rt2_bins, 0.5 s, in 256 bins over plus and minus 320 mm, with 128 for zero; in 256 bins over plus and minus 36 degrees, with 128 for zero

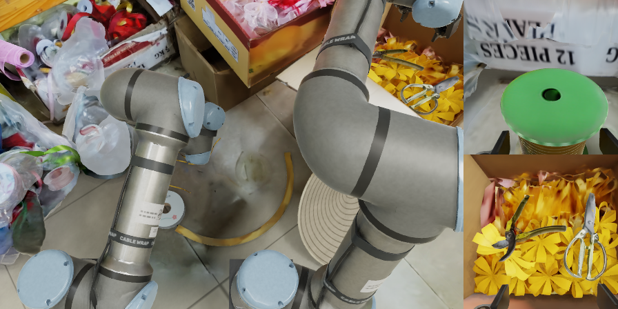R 579 -607 474, 17 -19 -97, -73 -68 0, 87. L 676 110 71, 60 65 -47, 74 -68 0, 88. Camera -118 -168 1198, 44 2 -90, 1 -100 -2

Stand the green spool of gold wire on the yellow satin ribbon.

0 128 128 128 128 128 128 0 130 130 127 128 128 129 116
